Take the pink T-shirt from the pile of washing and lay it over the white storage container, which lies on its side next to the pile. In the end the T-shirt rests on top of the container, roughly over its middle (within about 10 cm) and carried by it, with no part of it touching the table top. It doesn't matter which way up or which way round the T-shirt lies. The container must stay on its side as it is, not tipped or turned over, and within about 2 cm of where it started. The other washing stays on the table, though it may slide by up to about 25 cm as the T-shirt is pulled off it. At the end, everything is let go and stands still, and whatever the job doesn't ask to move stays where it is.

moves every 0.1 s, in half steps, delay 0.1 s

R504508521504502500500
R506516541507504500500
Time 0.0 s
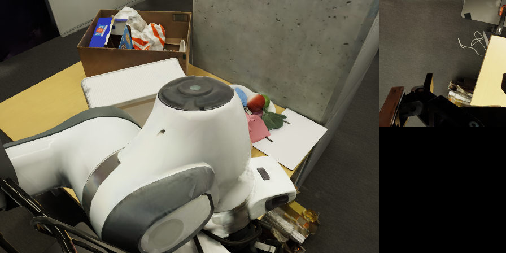C546 R521631293520597488415523548089e405561238

R512532584514508501500
R518544618522512501500
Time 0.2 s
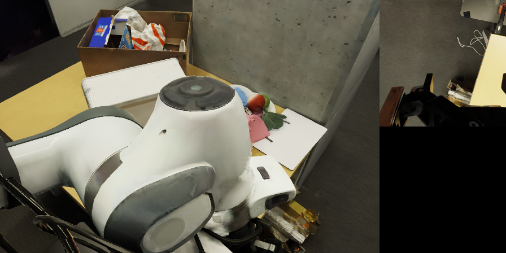C546 R521632295520597490415522548089e405561238

R523556645527516502500
R527562659529518501500
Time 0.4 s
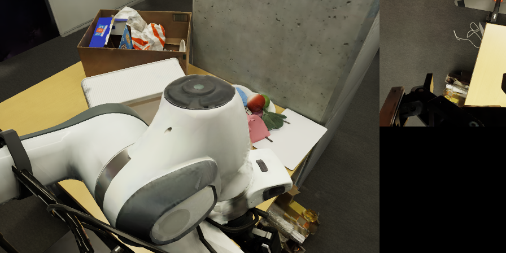C546 R522635303519598495416519551089e408560241

R532562666530520503500
R533562668530520503500
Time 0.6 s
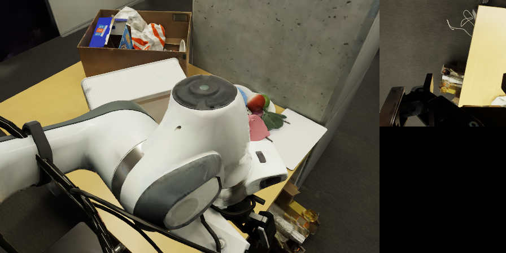C546 R523640315519598501418515556089e413559245

R535560668530520503500
R537560667530520503500
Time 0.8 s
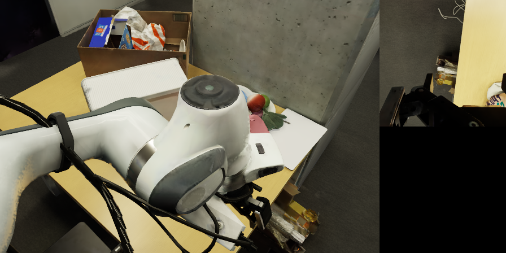C546 R525645327519598508421510560089e418559250

R537560667530520503500
R535560668530520503500
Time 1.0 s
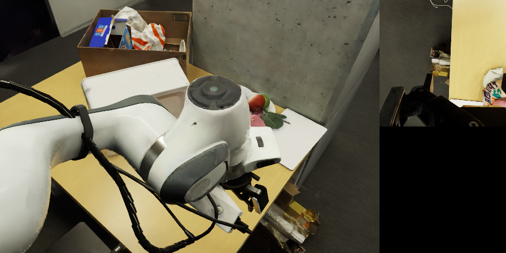C546 R527649339518597515423505564089e423559256

R535562668530520503500
R535562668530520503500
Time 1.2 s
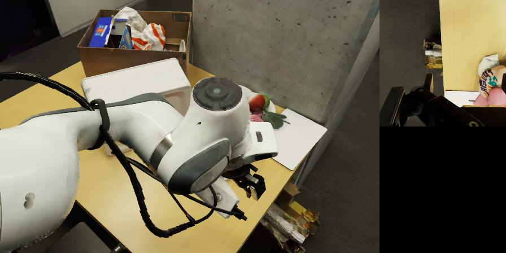C546 R528654351519596522426499567089e428560262

R538564669530520503500
R538564669530520503500
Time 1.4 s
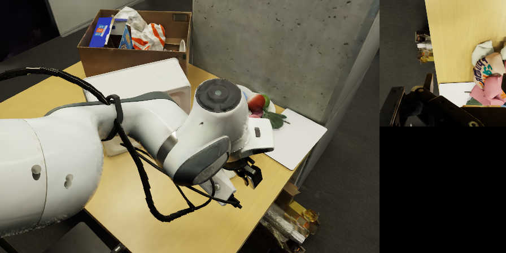C546 R530658363519594528429494570089e433562269

R538566669530520503500
R538568669529518501500
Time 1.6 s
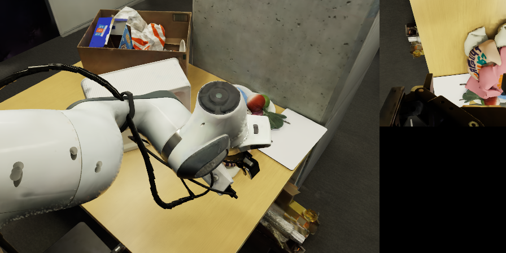C546 R532663375520592534432488572089e438565276

R541572670527518502500
R541574670527518502500
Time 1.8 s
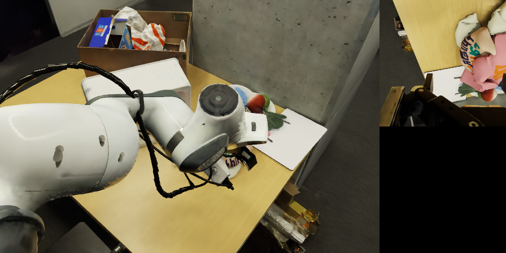C546 R533668387521589540435483574089e443570283

R541574663524516501500
R540576654522514501500
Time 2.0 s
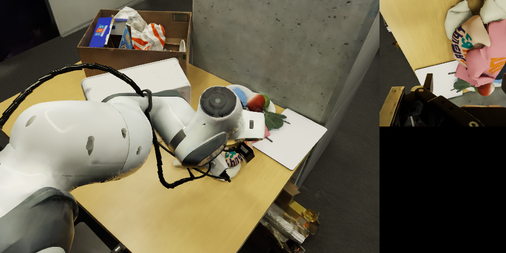C546 R535674398522587544437478575089e447575291

R539574633517510501500
R538572615513508502500
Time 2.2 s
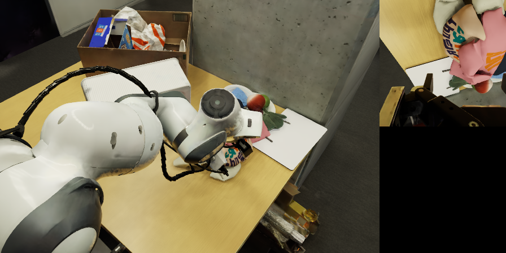C546 R537680409523585548439474575089e451582297

R534564594507506500500
R532554579506506499500
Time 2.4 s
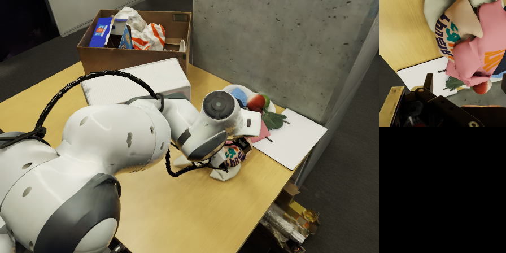C546 R538685416523584549440472575089e454588303

R526538561504504500500
R522528547
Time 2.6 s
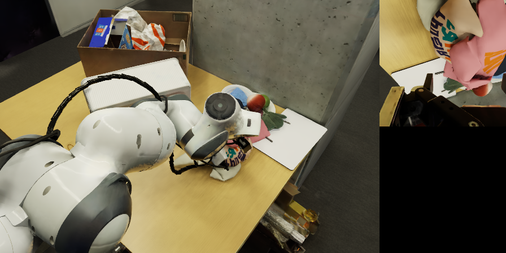C546 R540690421523584550441471575089e456593306

R519514531
R513506518
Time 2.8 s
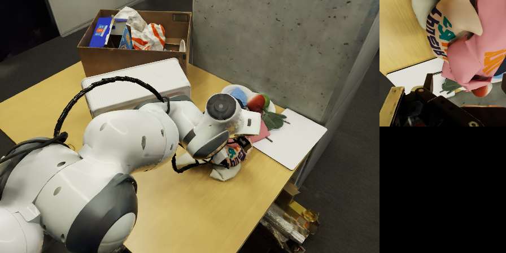C546 R541692424523583551441471575089e457597308

R510502508
R506500506
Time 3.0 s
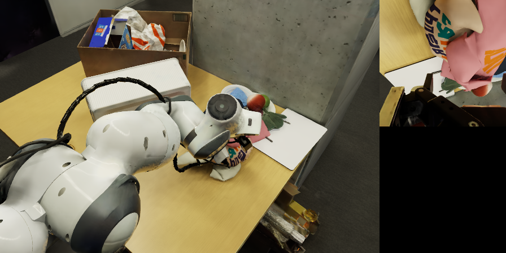C546 R542692425523583551441471575089e458598309

R504500502
hold
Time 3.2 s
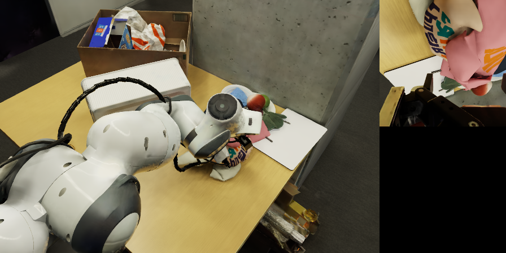C546 R542692426523583551441470575089e458599309

hold
hold
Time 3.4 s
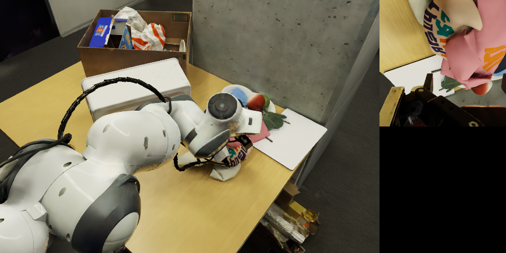C546 R542692426524583551441470575089e458599310

hold
hold
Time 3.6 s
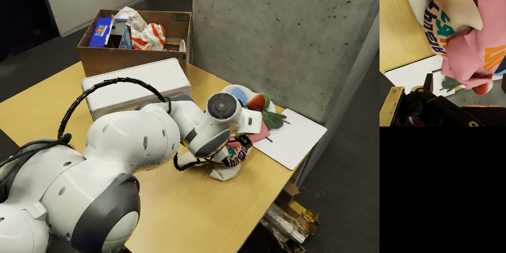C546 R542692426524583551442470576089e458599310

hold
hold
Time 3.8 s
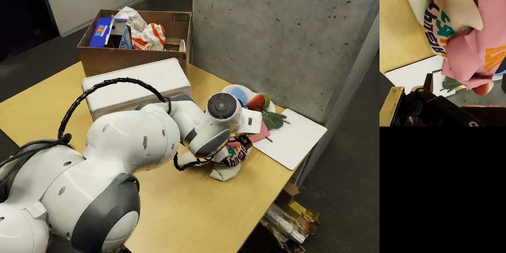C546 R542692426524583551442471576089e458599310

hold
R506512510506502506500
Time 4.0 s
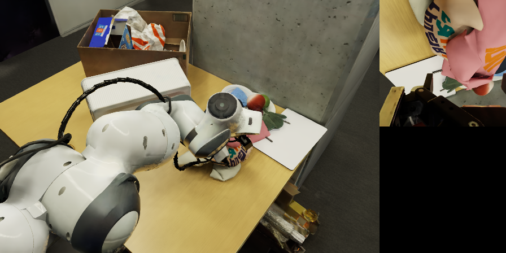C546 R542692426524583551442471576089e458599310

R513524525512504509500
R519536535517504513500
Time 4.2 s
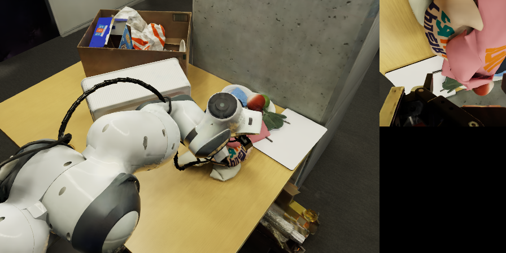C546 R542693426524583551442470576089e458600310

R524542544521504515500
R527540544520502514500
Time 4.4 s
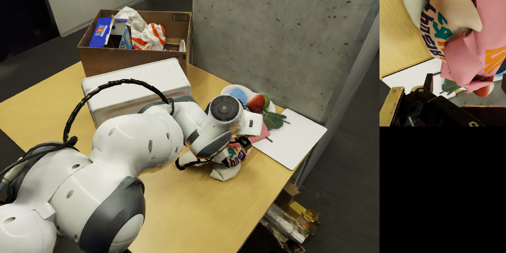C546 R543696428522582553444466576089e460603311

R527536544520500509500
R522530540515498505500
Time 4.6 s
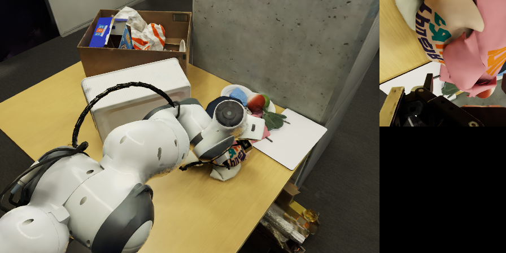C546 R544699431520581555447462576089e463608311

R519526538511498503500
R515520533510498501500
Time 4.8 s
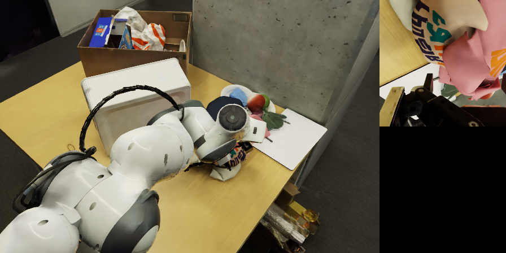C546 R546702433519580557448459575089e464612312

R511516529507496500500
R508512525507496500500
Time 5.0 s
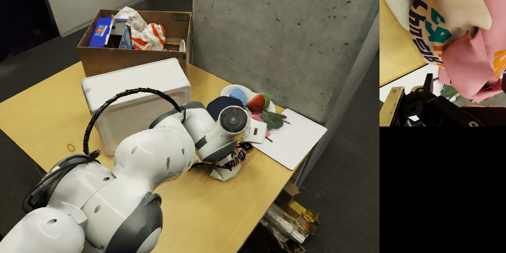C546 R546704435519580557448459575089e465615313

R505508520506496501500
R505504516504498500460
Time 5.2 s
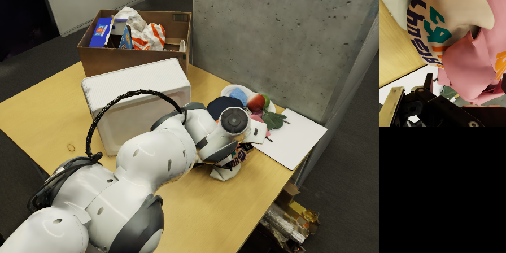C546 R547705436519579558448458574089e465617314

R503500512504498500460
R502496508504498500460
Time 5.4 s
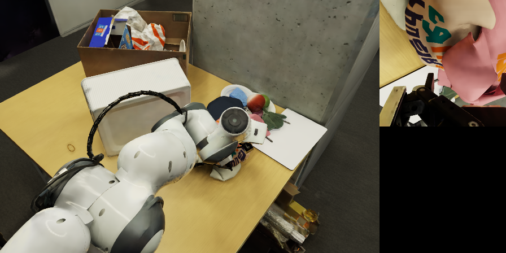C546 R547706437518579558448458574082e465619314

R503496505504498500460
R502496503503498501460
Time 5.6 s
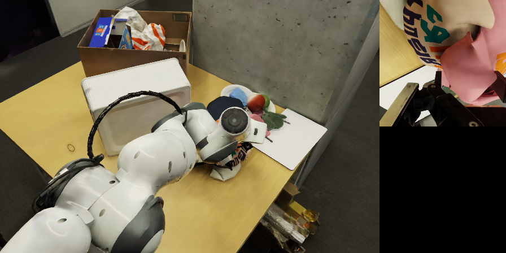C546 R547706437519579558448458574063e465619314

R502498503503498501460
R501500502503498501460
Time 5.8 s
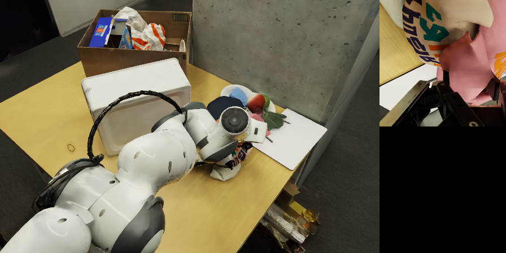C546 R548705438519579559448458574047e465619314

R497506499503498501460
R493514497501498502466
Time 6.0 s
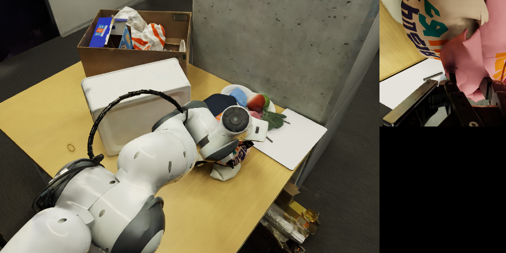C546 R548704438519578559447457573035e465619314

R493514497499498503466
R493514497499498503466
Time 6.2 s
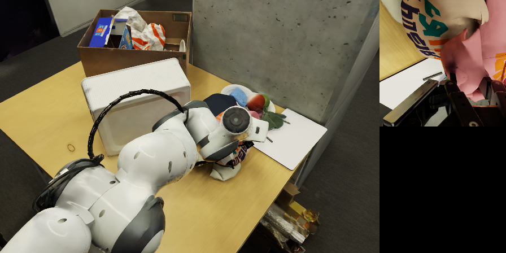C546 R548704438519578560447457573034e465619314

R493514497
R493512497
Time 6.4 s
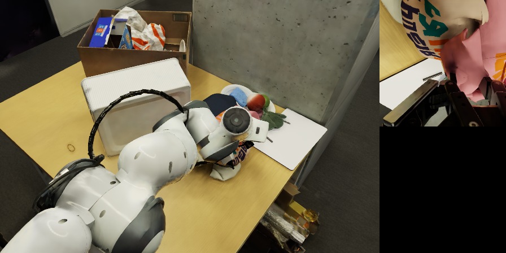C546 R548704438519578560447457573034e466619314

R492512498
R492512498
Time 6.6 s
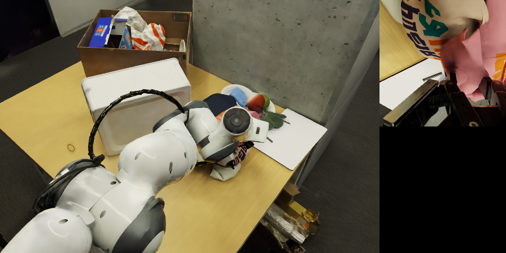C546 R548704438519578560447457573034e466619314

R492512498
R492512498
R493512497
R492512498
R492512498
R492512498
R492512498
R492512498
R492512498
R492512498
R492512498
R493510500
R494510499
R489494490493500497490
R484476482488500491490
R478450471482500485490
R472426458476502480490
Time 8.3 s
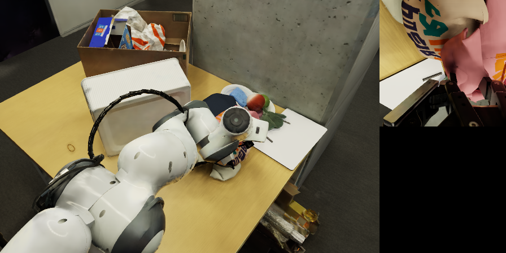C546 R548704438519578559445458573033e465619315

R464400449476504480468
R459380441477506479470
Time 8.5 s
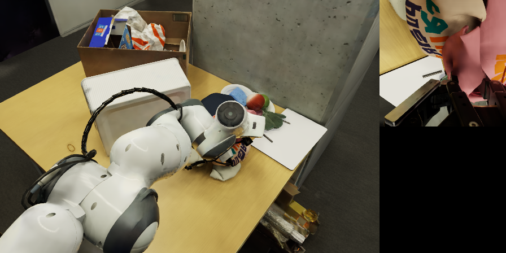C546 R546701437522580556442465574031e462615316

R454358437482508483470
R448346431486508485470
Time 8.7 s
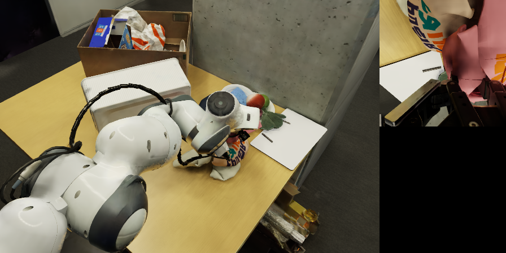C546 R543695436527581552440472575031e457609316

R440340429488506488490
R434340428489506490490
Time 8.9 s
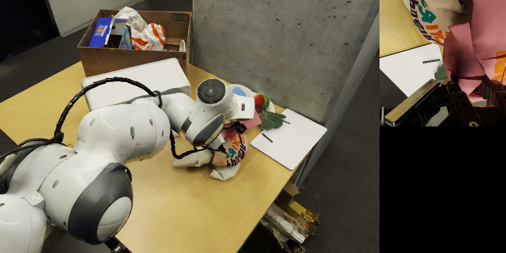C546 R540685435530582550439477575031e452601314

R430342428492506491490
R427344430493506493490
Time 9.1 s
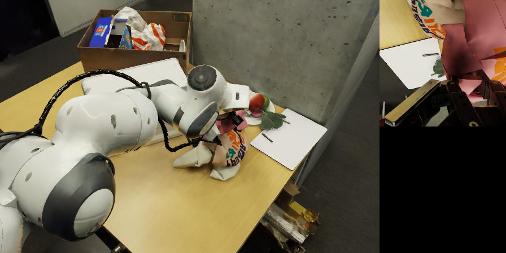C546 R536675432532582548437480575031e447593312

R430354432495506491490
R434364435496506493490
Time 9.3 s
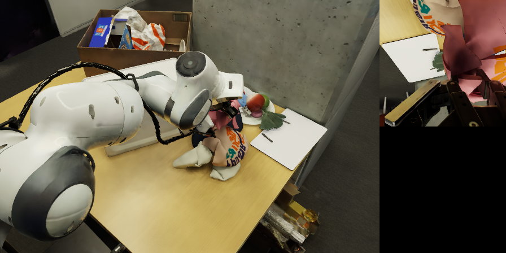C546 R531665430534582546436483575031e443586308

R450390442497506495490
R461414449498506497490
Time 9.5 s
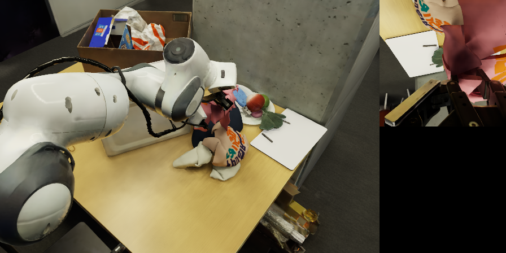C546 R526657428535582545436486575031e438581304

R478440457501506497490
R491460466501508497490
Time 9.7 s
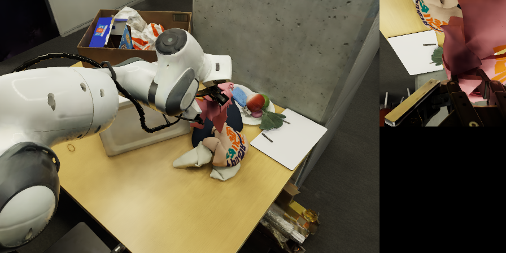C546 R523652426535582545435487575031e436578301

R498470471503508498490
R500472474503508498490
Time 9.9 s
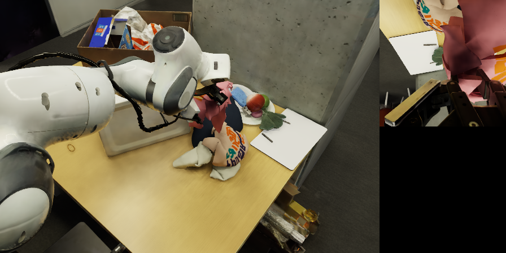C546 R523651425535582544435487575031e436577300

R500470477503508498490
R501466478503506498490
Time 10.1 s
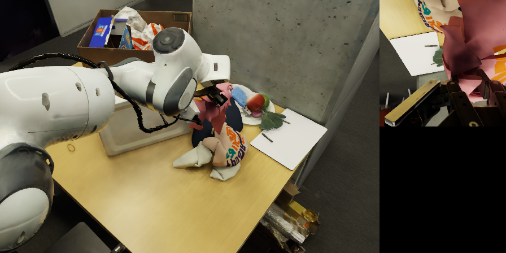C546 R523652424535583544436487576030e435577300

R498468482503506498490
R497478488
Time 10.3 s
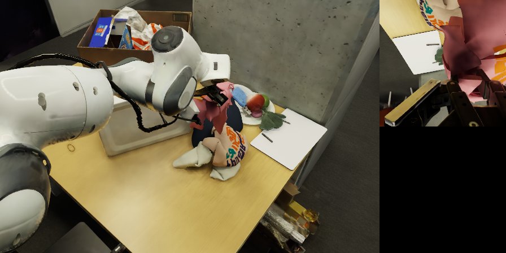C546 R523650423537582544437487577030e435576299

R496490493
hold
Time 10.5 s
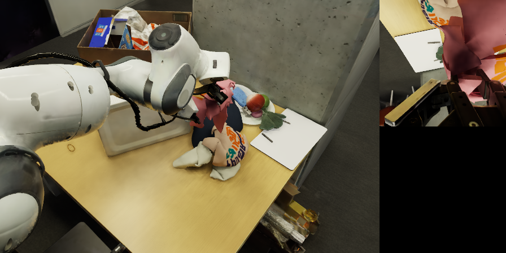C546 R523647422537582544438487577030e434574297

R502504503
R504504507
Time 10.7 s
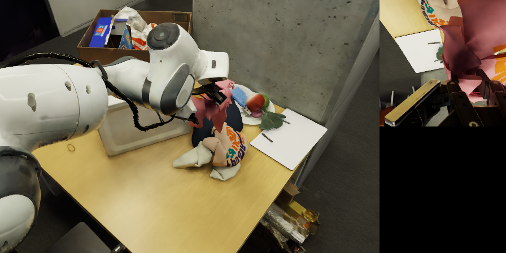C546 R522647421537582544438487577030e434574297

R506502506
R507500507
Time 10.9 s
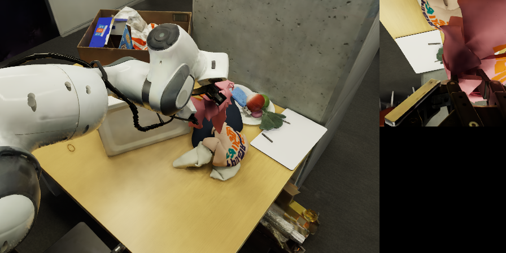C546 R522648421537582544438487577030e434574297

R507500507
R507500507
R507500507
R507500507
R506500506
R504500507
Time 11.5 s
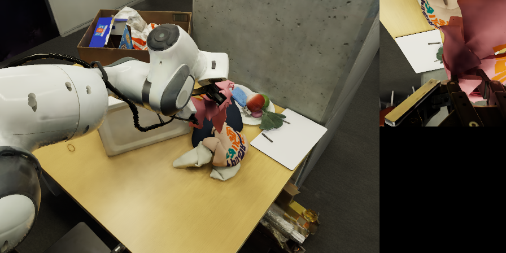C546 R522648421537582544438487577030e434574297

R503498505
R503498505
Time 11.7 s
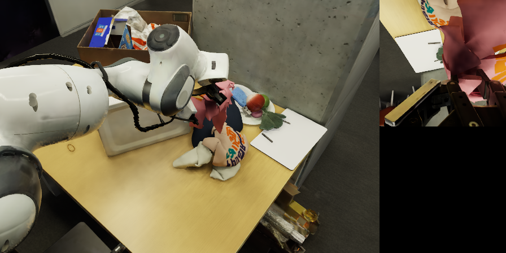C546 R522648422537582544438487577030e434574297

hold
hold
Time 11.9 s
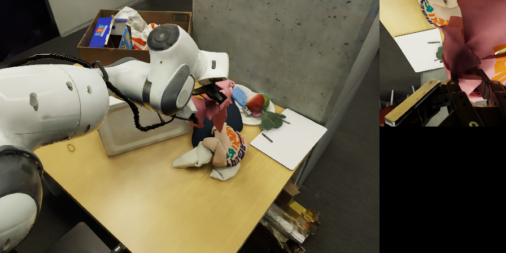C546 R522648422538582544438487577030e434574298

hold
hold
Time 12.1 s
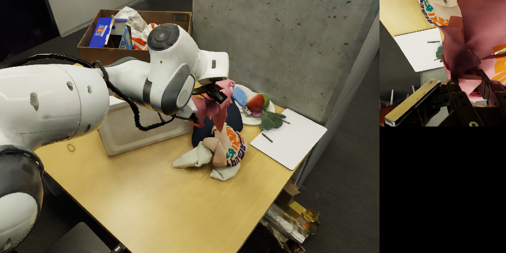C546 R523648422538581544438487577030e434574298

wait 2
R487482498500496496490
R476464499499494491490
